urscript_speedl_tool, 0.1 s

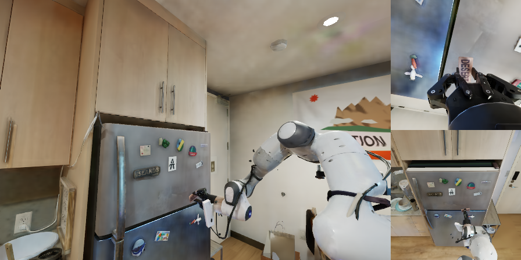R 4 311 1003, -74 0 67, -19 -96 -20, 42. Camera 709, 0 -10 99, 100 -1 0

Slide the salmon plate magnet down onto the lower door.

speedl(in_tool([0.092, -0.112, -0.010, 0.02, 0.02, -0.01]), a=5)
rq_move(196)
